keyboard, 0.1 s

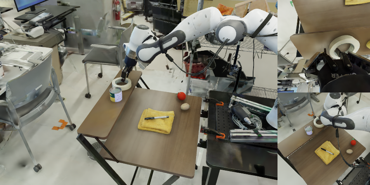R -83 731 1253, -30 95 10, -33 0 -94, 46. Camera 882, 0 55 83, 100 0 0

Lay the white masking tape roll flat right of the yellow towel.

> x40
